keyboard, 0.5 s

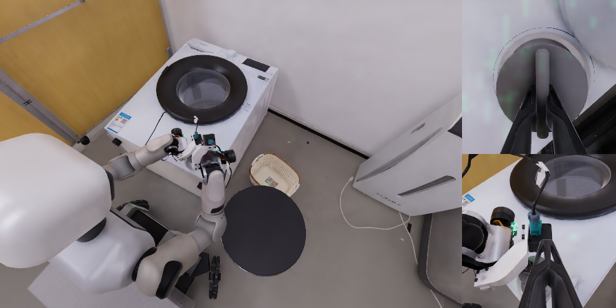R -76 589 347, -30 30 90, 95 13 27, 0. L -141 771 391, 41 90 15, 31 2 -95, 8. Camera 1298, 2 89 45, 100 -2 0

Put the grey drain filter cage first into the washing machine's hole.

L> f14 s1 l1 x8
